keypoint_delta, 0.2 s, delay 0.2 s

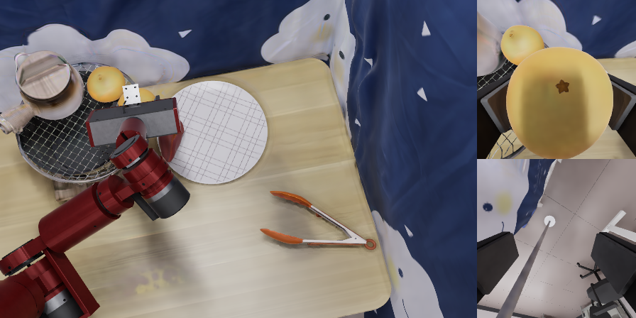R 457 1053 269, 0 100 -1, 75 0 66, 78. L -188 1007 474, -11 78 62, 98 1 18, 66. Camera 1259, 0 94 35, 100 0 0

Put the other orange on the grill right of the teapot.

L463540488478488515493496495
